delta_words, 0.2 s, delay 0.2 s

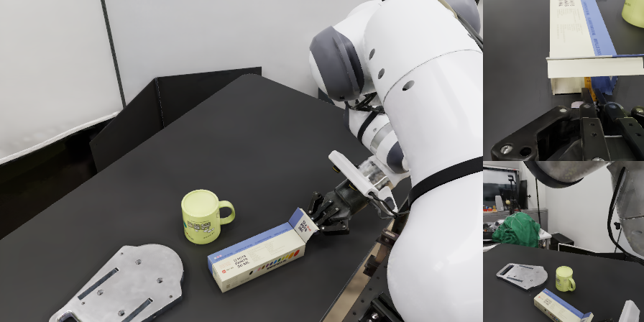R 146 826 674, -78 50 -38, -43 1 90, 7. Camera 851, 0 67 74, 100 0 0

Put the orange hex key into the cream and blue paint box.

R left 1 up 4 near 2 tipaway 1 close 7
